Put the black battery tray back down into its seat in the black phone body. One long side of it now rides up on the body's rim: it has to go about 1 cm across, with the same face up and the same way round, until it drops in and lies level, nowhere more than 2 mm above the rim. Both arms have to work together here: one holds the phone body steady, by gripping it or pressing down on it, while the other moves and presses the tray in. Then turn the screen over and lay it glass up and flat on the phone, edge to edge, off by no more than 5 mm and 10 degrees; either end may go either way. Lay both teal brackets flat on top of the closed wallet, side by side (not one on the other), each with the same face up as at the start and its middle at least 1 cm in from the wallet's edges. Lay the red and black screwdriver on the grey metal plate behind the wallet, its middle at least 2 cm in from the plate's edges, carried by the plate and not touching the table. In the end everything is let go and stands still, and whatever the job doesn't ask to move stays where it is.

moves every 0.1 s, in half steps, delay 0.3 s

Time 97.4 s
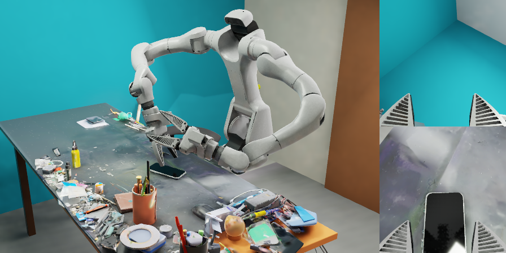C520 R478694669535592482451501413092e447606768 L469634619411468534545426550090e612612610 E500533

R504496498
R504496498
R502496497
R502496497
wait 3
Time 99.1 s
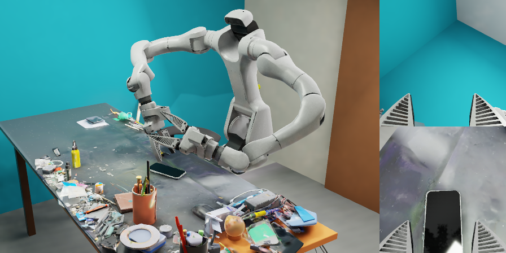C520 R477691670535592481451500413092e446604770 L469634619411468534545426550090e612612610 E500533

done
